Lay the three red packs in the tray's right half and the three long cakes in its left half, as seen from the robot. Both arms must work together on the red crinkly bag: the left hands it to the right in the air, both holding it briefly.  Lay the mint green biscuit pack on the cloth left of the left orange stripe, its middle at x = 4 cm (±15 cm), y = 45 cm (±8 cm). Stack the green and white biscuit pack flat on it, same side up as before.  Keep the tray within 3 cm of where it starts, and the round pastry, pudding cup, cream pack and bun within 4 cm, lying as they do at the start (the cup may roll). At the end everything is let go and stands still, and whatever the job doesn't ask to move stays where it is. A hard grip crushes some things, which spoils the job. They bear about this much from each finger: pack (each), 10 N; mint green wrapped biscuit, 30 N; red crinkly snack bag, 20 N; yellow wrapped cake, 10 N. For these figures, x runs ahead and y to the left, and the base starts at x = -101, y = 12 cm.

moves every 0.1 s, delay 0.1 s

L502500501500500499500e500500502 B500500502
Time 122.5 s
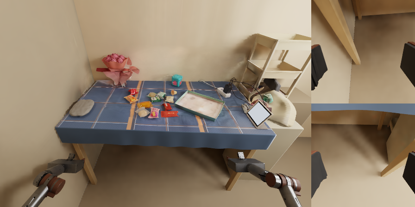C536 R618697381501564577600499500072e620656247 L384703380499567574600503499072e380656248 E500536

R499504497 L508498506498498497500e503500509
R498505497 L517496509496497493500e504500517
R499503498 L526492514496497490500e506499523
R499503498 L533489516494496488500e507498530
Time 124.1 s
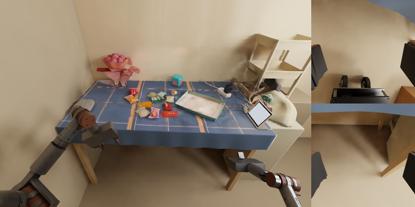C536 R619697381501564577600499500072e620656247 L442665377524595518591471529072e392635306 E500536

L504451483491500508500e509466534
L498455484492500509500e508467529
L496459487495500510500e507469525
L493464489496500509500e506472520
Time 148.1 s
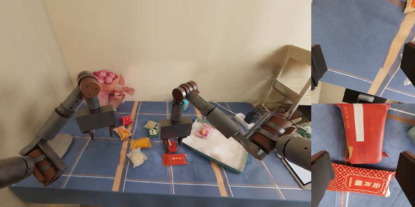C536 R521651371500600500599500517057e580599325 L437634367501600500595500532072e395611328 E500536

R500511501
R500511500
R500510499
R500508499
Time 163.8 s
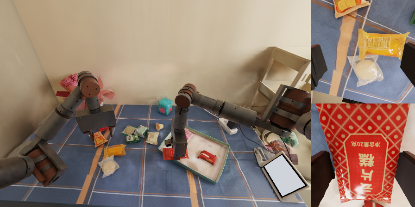C535 R526646358500600500500500600057e599579335 L440631369501600500595500532072e398609330 E500536

B508481500
B508482500
B508482500
B508482500
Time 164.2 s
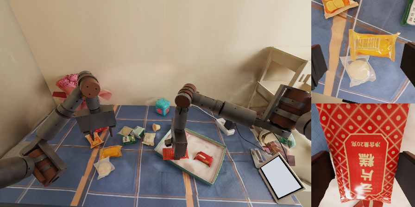C535 R527645359500600500499500600057e600578336 L441631369501600500595500532072e399608330 E500536

B508482500
B508481500
B508481500
B508481500
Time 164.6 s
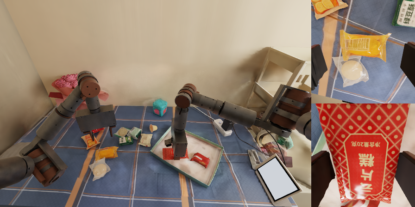C535 R529650358500600500499500600057e602583335 L444635369501600500595500532072e402613329 E500536

B506486500
B504491500
B502495500
hold
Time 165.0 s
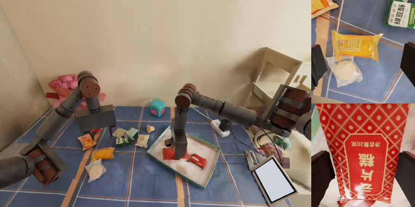C535 R524648359500600500500500600057e597581336 L438634371501600500595500531072e396611332 E500536

hold
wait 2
R508500503500505500500e508505500
R531501511499518501500e527516498
R558502520498531502500e549527495
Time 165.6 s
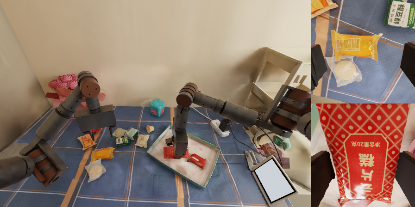C535 R529645362500600500505500600057e604580339 L440631369501600500594500534072e399608329 E500536

R577502525499538501500e560530490
R579502523501536499500e556525487
R557501515501525498500e538515490
R524501506500510499500e515506495
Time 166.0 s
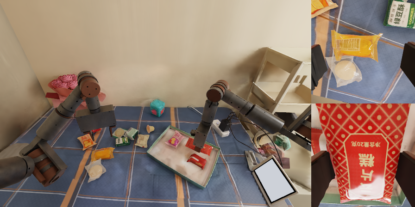C534 R558645371500600500552500585057e623590335 L441631369501600500594500534072e399608329 E500536

R504501501
hold
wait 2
R499506501
R498511502
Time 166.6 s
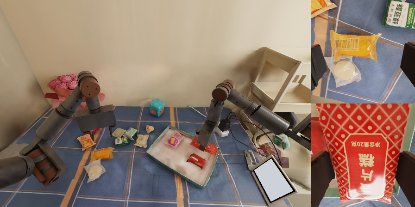C534 R562645372500600500557500582057e627591334 L441631369501600500594500534072e399608329 E500536

R499514501
R499514500
R500510499
R500509499
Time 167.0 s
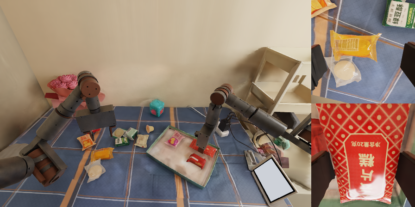C534 R561650372500600500557500582057e626594334 L441631369501600500594500534072e399608329 E500536

R500512500
R500511500
R500509500
R500506500
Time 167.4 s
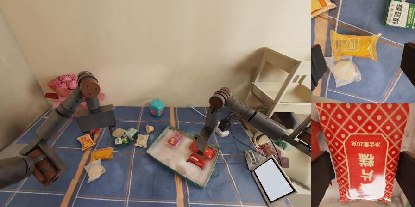C534 R561654372500600500557500582057e626595333 L441631369501600500594500534072e399608329 E500536

R500505499
R500503500500499500509
R500501500500499500509
hold
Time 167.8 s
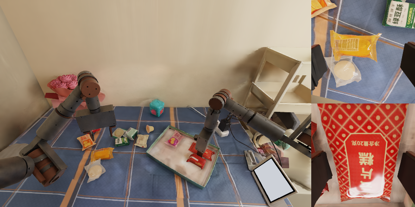C534 R561656372500600500556500583064e626596333 L441631369501600500594500534072e399608329 E500536

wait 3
R500496500
R500492500
R501488500
R500486500
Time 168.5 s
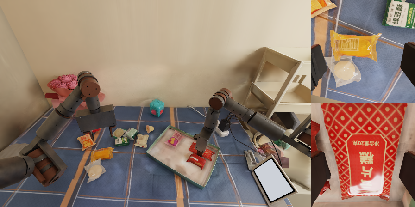C534 R561654372500600500556500583065e626595333 L441631369501600500594500534072e399608329 E500536

R499487501
R500487501
R500486500
R500486501
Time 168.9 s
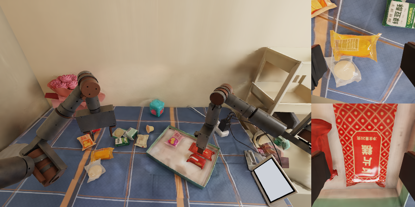C534 R561649372500600500556500583065e626593334 L441631369501600500594500534072e399608329 E500536

R500487501501500500507
R500486500501500500507
R500489500
R500495501
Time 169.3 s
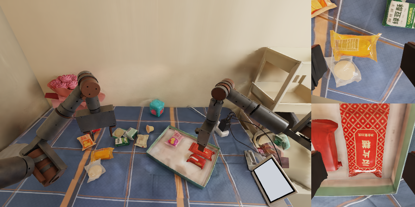C534 R561643372500600501556500583071e626590335 L441631369501600500594500534072e399608329 E500536

hold
hold
hold
L491506506503496502500e492503499
L467520519511488507500e469509495
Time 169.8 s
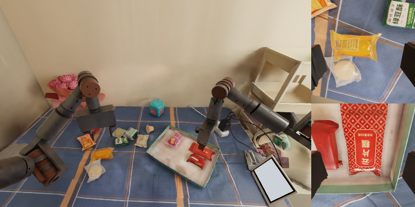C534 R561642372500600501556499583071e626590335 L440631370500600501594500535072e397609328 E500536

L442532528519482512500e446514488
L430535528522482513500e435514483
L436528520520487512500e440509481
L457517510513493508500e459504486
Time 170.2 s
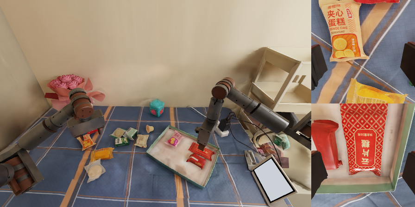C534 R561642372500600501556499583071e626590335 L417642381482595526582500557072e379613324 E500536

L483508502505498503500e483501494
L497502500
hold
hold
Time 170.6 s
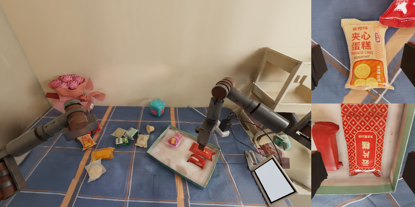C534 R561642372500600501556499583071e626590335 L410646382476592533580499560072e370614321 E500536

hold
L499504502500501501500
L499508504500502501500
L500510502
L500510500
L500510500
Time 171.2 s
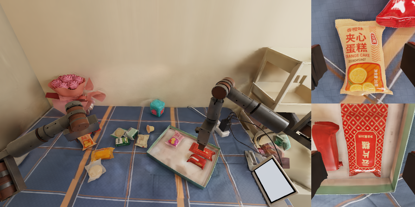C534 R561642372500600501556499583071e626590335 L410648384477591534581499558072e369614320 E500536

L499510500
L499508499
L500506499
L500505500
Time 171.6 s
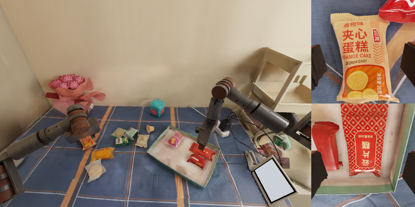C534 R561642372500600501556499583071e626590335 L410652383477591534581499558072e369616319 E500536

L500504500
L500502500500500500482
L500501500500500500482
L500500500500500500493
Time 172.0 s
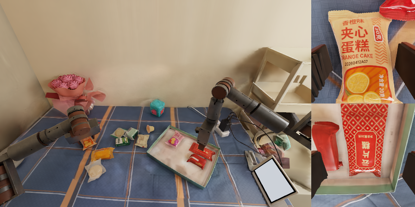C534 R561642372500600501556499583071e626590335 L410653384477591534581499558060e369616319 E500536

hold
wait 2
L500494500
L500488500
L500491500
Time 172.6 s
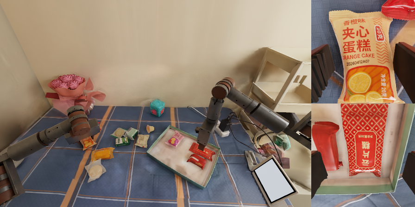C534 R561642372500600501556499583071e626590335 L410652383476591533581500559057e369616319 E500536

L501490500
L500488500
L500486501
L500485500
